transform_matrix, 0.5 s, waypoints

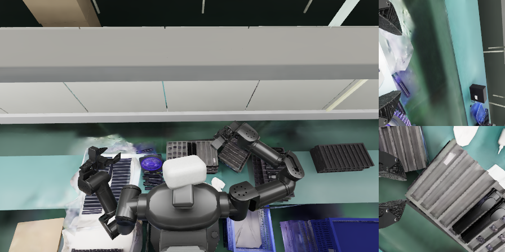R 411 -223 262, 13 16 -98, 71 67 21, 34. L 376 442 245, 75 -31 -58, -37 -93 1, 92. Camera -91 -12 1440, 47 -2 -88, -2 -100 1
right matrix: -0.689 0.712 0.135 0.411 0.724 0.670 0.162 -0.223 0.025 0.209 -0.978 0.262; gripper: 0.034
left matrix: 0.543 -0.374 0.752 0.376 -0.206 -0.927 -0.313 0.442 0.814 0.015 -0.580 0.245; gripper: 0.092

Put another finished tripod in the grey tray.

right matrix: -0.140 0.969 0.201 0.439 0.990 0.132 0.056 -0.324 0.028 0.207 -0.978 0.262; gripper: 0.026
